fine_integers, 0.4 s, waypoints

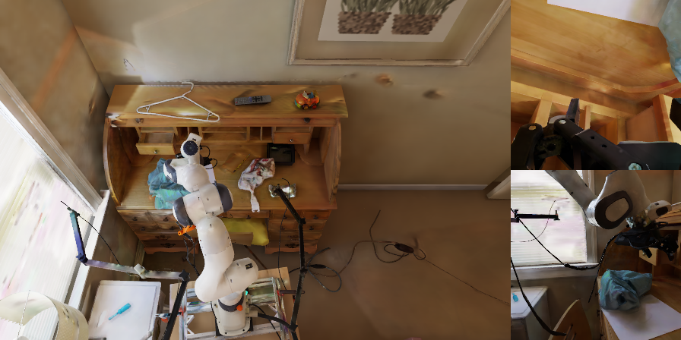R 759 152 391, 57 13 -81, -31 95 -6, 83. Camera -377 -51 1838, 56 -8 -83, -14 -99 1
75901,15160,39058,-4169,24848,520,8300

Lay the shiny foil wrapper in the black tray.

73290,-1844,37769,-10765,23255,962,8300
